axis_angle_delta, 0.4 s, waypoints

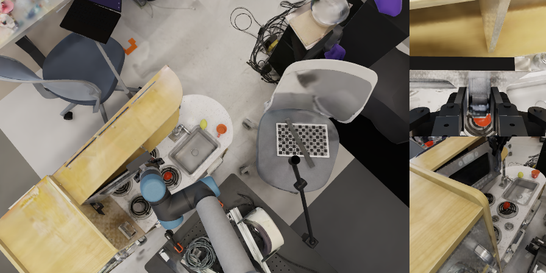R 609 -18 371, 42 -5 -90, -11 -99 0, 19. Camera 363 -111 1483, 16 -14 -98, -69 -73 -1

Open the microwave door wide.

position: -3.4 1.2 -0.1; rotation: 0.01 0.01 -1.00 7.0; gripper: 0.9
